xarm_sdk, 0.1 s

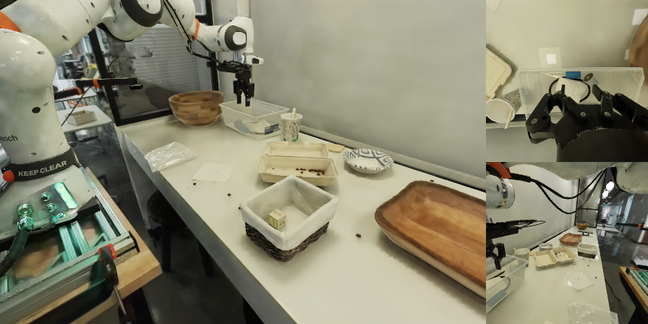R 756 146 139, -6 1 -100, 16 99 0, 70. Camera 19 -688 405, 58 68 -46, 74 -67 -5
arm.set_servo_cartesian([756.3, 146.2, 139.3, -179.7, -3.5, 170.6])
arm.set_gripper_position(671)

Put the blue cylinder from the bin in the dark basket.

arm.set_servo_cartesian([756.2, 145.1, 98.5, -180.1, -6.8, 170.6])
arm.set_gripper_position(667)
